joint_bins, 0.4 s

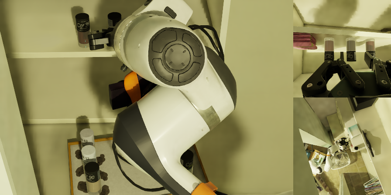R joints 16 66 109 -67 -104 123 31, 757 -401 1055, 82 -40 -41, 44 90 2, 51. Camera 169 65 1504, 57 -52 -63, -68 -74 -1

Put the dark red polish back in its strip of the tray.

128 127 126 128 130 129 128 150
